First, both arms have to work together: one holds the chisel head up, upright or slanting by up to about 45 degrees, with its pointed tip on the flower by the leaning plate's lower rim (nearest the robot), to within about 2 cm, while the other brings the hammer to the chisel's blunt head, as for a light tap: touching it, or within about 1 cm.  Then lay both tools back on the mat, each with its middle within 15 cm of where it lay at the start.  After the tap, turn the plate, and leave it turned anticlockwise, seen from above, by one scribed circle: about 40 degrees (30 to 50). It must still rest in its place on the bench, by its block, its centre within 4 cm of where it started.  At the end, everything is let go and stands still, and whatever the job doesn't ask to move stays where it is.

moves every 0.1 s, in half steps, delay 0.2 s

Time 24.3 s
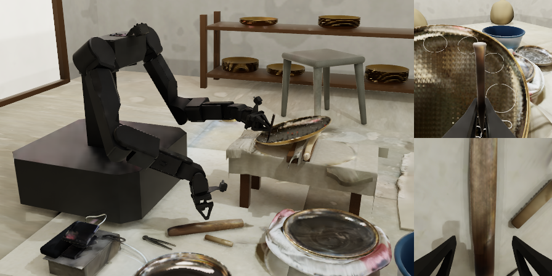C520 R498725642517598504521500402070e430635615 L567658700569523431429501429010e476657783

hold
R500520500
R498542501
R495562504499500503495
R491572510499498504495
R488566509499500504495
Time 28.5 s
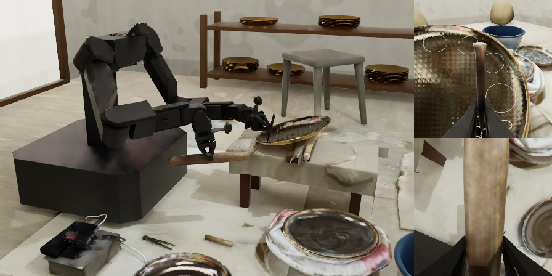C520 R504663643521598503512501401043e428613601 L567658700569523431429501429010e476657783

R583394580501472496490
R591424590502468499490e605430553
R597432586499468498490e603418560
R601434572495470498490
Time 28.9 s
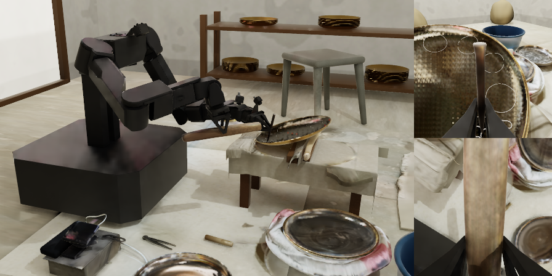C520 R517642656523597508529501404043e444598604 L567658700569523431429501429010e476657783

R602438580500470500490
R593462574498474501490e583434587
R589478568498482501490e575432588
R566496535493492498490
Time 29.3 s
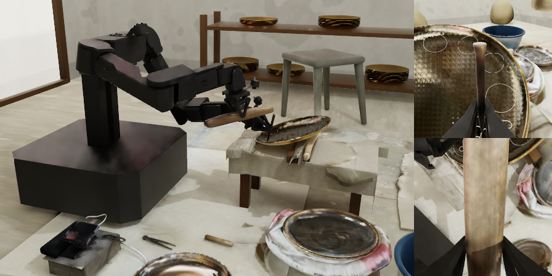C520 R534633673520597513552501414043e462587618 L567658700569523431429501429010e476657783

R551510522
R525514510
R516512503e511478517
R507502508e507476512
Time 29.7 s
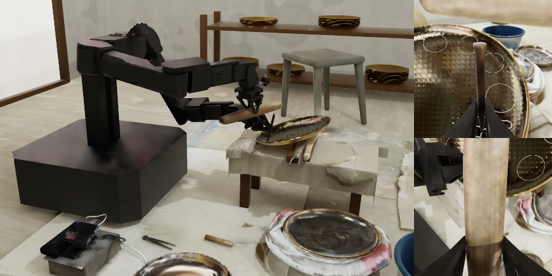C520 R546634681519597512557499418043e472581630 L567658700569523431429501429010e476657783

R505490502
R508480504
R506482504
R506480504
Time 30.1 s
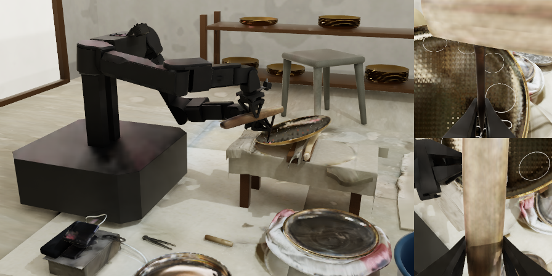C520 R546638682518598512556500417043e473579632 L567658700569523431429501429010e476657783

R504482505
R504488505
R501496504
hold
hold
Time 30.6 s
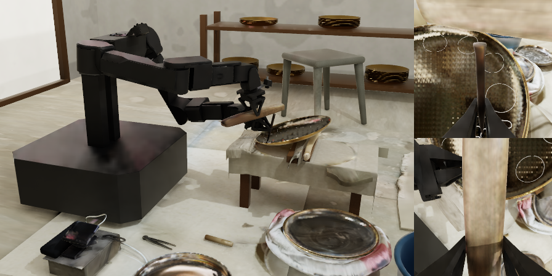C520 R547636682519597512557499418043e473578632 L567658700569523431429501429010e476657783

hold
R500504500502498499490
R500512500
R499520498
R497530497e501498504
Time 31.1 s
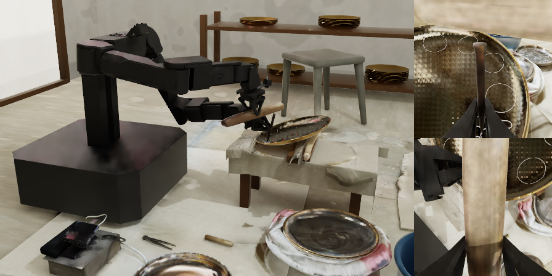C520 R547635683520597513558499418043e473578632 L567658700569523431429501429010e476657783

R497530497e502496506
R494526489496500506490
R501510491
R501510491
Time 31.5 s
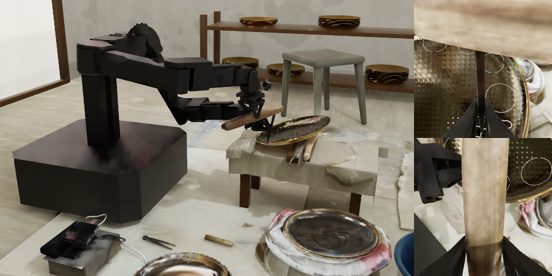C520 R547639683520597514558500419043e473578633 L567658700569523431429501429010e476657783

R500508494
R497510492
R497508492
R498510494
R498508494
R498508494
